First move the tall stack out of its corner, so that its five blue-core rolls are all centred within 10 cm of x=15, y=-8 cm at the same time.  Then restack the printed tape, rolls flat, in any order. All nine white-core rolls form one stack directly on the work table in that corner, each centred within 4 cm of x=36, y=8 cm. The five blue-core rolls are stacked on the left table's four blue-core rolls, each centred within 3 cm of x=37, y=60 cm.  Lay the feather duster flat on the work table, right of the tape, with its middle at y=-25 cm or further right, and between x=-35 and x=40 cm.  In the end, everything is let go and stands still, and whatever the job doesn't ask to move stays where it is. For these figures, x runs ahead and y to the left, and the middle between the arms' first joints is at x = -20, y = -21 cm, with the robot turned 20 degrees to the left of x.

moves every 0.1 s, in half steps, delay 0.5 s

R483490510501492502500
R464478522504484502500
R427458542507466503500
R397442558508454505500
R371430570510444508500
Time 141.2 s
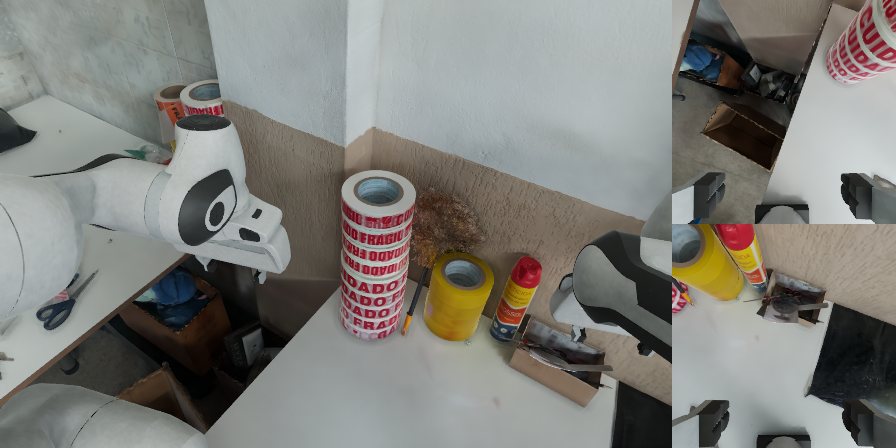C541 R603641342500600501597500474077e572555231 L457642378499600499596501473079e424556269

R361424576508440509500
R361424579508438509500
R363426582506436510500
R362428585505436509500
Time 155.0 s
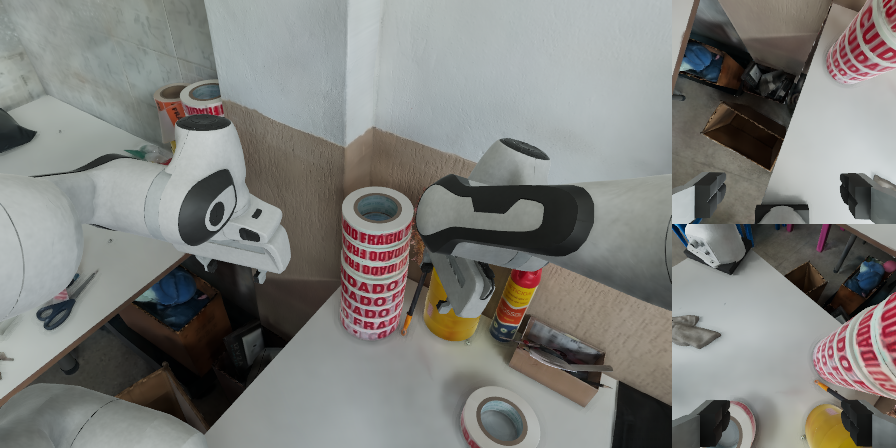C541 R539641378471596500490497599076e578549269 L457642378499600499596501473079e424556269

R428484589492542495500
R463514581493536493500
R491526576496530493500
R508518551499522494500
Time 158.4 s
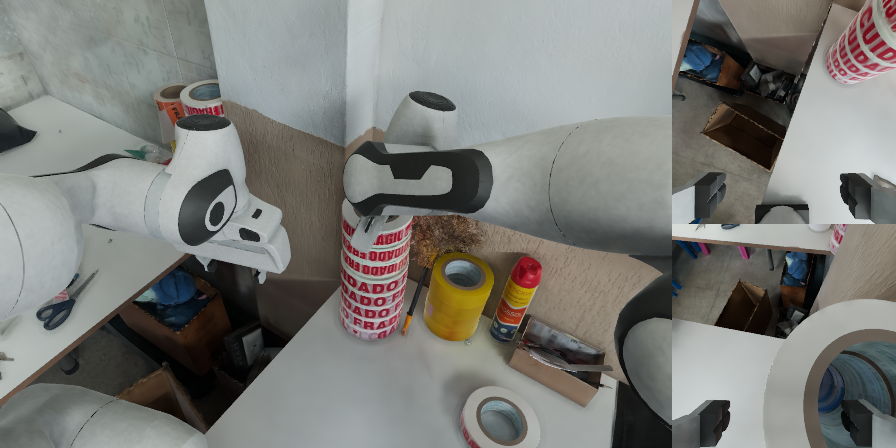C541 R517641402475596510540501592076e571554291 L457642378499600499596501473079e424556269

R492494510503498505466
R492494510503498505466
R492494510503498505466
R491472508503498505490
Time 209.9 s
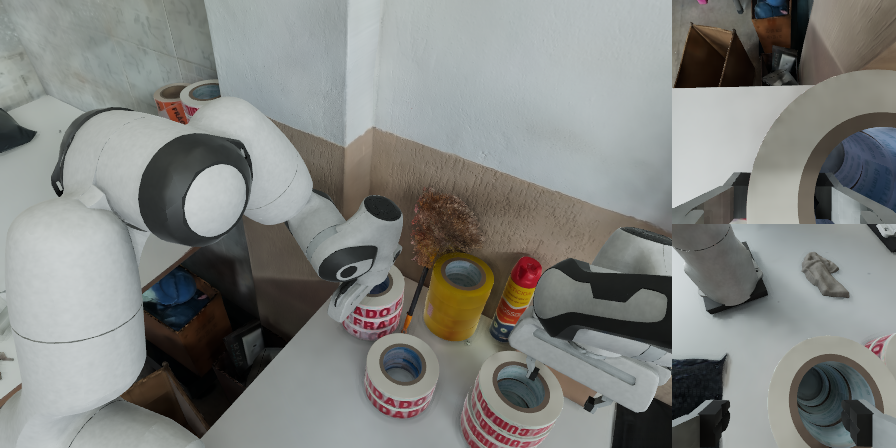C541 R591666338483596476420501560076e582549252 L512691402489599508559500581037e454561339

L585468340503472501490
L581478354501470502490
L570486370499470503490
L543508410499478503490
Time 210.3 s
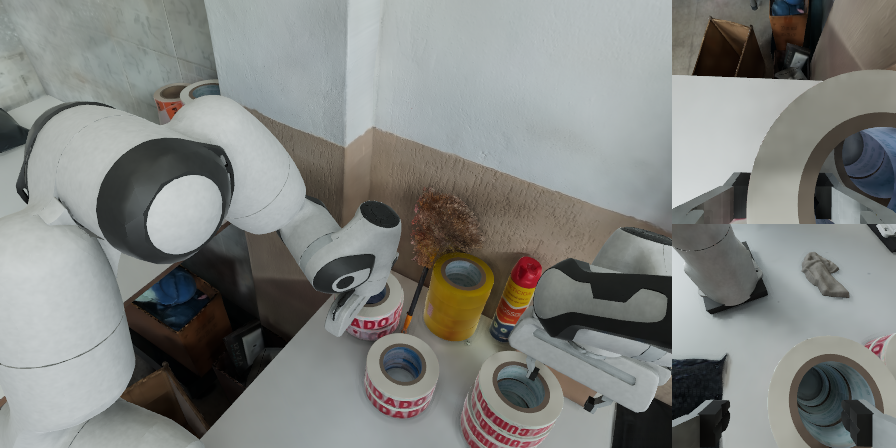C541 R591666338483596476420501560076e582549252 L512687386488599506552501586037e453556330

L524526443499484503490
L506534475498490504490
L499536494498494504490
L500524504
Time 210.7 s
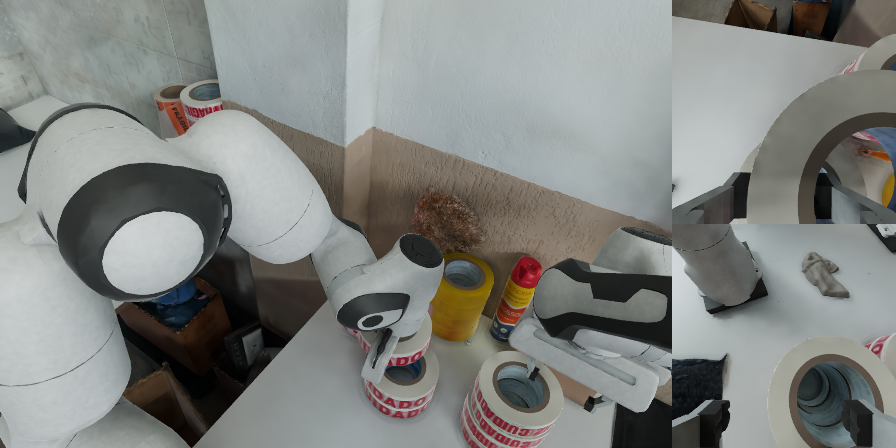C541 R591666338483596476420501560076e582549252 L527686363489599506540499591037e456555323

L504510507
L507500507
L510492508
L509490506
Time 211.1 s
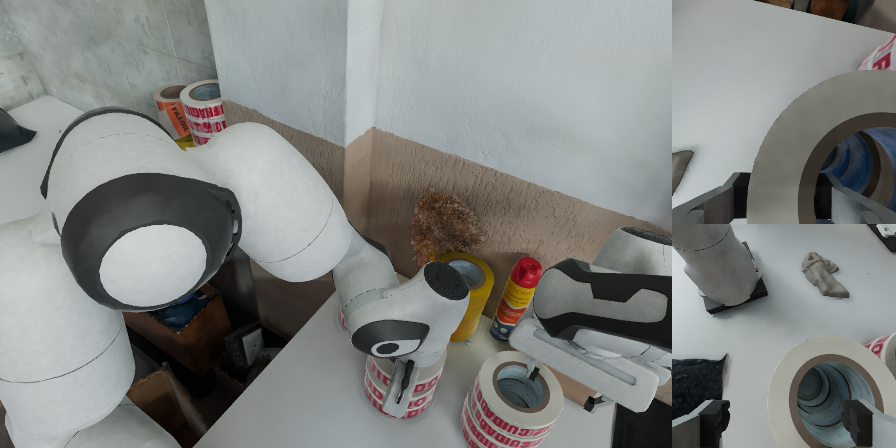C541 R591666338483596476420501560076e582549252 L530690355486599505535500594037e459556323

L509490506
L506492506
L502494503
hold
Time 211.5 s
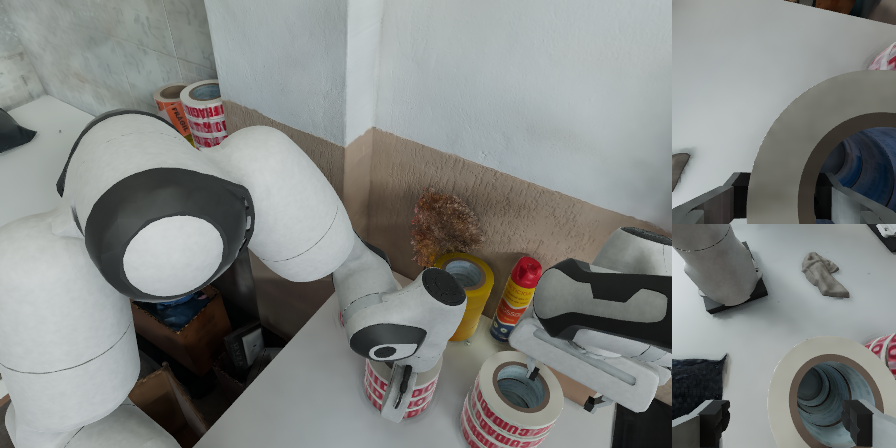C541 R591666338483596476420501560076e582549252 L529692355486599504534501594037e460557325

hold
hold
hold
hold
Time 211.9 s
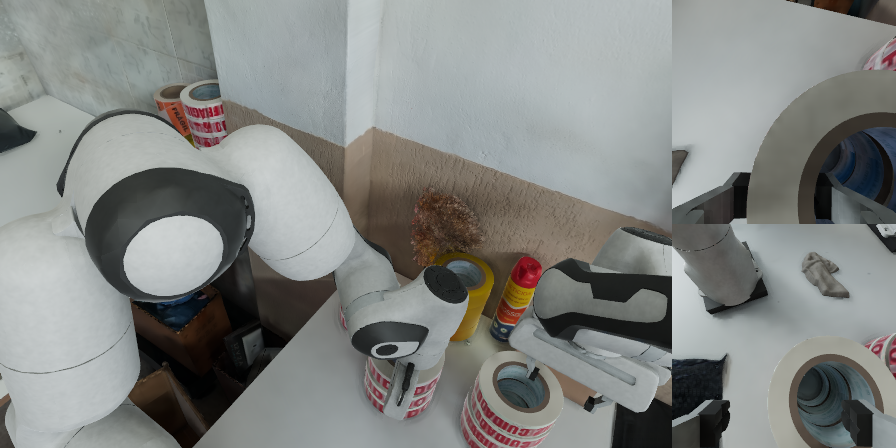C541 R591666338483596476420501560076e582549252 L531691356487599505534500594037e460557325

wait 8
L500506500
L503514501
L502520499
L502524499
L503524498497500499540
